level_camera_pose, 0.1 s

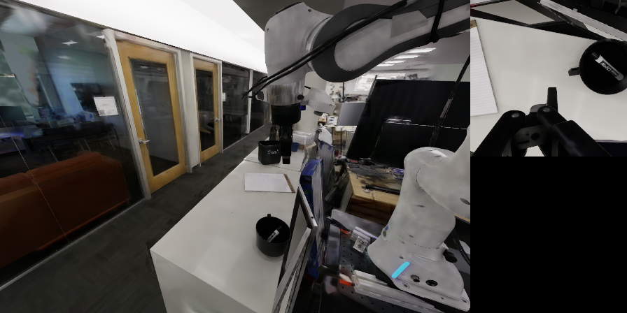R 164 192 463, 20 97 17, -25 22 -94, 65. Camera 567, 1 40 92, 100 -2 0
R541548366520597517475522406065

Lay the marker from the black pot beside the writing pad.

R540555365515598515488517402056
